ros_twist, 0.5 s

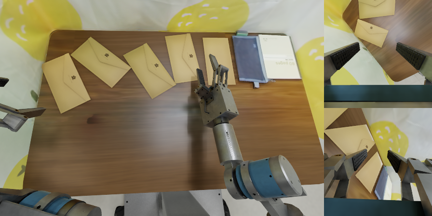R 542 -77 85, 93 -7 -35, 29 -44 85, 55. L 416 400 174, 32 -1 -95, -64 -74 -21, 93. Camera 283 108 529, 25 -7 -96, -6 -100 6

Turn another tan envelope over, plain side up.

right_twist: {linear: {x: 0.058, y: 0.021, z: -0.069}, angular: {x: 1.72, y: 0.00, z: -0.31}}
right_gripper: {position: 0.057}
left_twist: {linear: {x: 0.000, y: 0.000, z: 0.000}, angular: {x: 0.00, y: 0.00, z: 0.00}}
left_gripper: {position: 0.093}
